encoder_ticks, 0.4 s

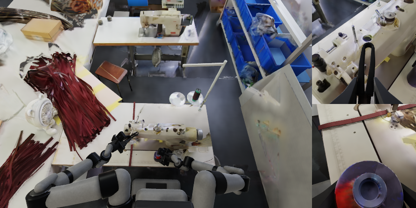R joints -23 56 -75 -115 21 6 -6, 289 5 95, 26 76 -60, 95 -32 0, 57. L joints -28 104 -64 -135 46 -19 -10, 351 189 278, 60 -66 -46, -76 -65 -6, 19. Camera 29 39 1270, 50 -1 -87, 1 -100 2
1781,2684,1194,745,2284,2122,1977,57,1726,3229,1317,515,2573,1831,1936,19

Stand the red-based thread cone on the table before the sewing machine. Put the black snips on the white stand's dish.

1784,2684,1195,746,2283,2118,1977,46,1716,3224,1318,519,2572,1828,1929,6
